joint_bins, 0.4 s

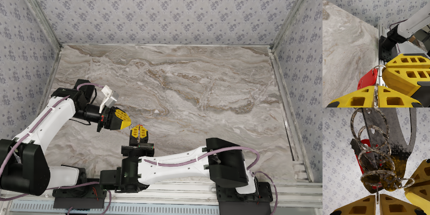R joints 92 115 89 -66 84 -78, 155 74 227, 99 3 -10, -1 99 16, 3. L joints -9 75 52 -66 77 57, 176 112 229, -13 -96 -23, -86 -1 51, 1. Camera -163 -17 925, 50 3 -87, 3 -100 -1

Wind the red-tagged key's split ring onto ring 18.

129 128 129 105 127 140 0 116 146 142 113 129 151 0
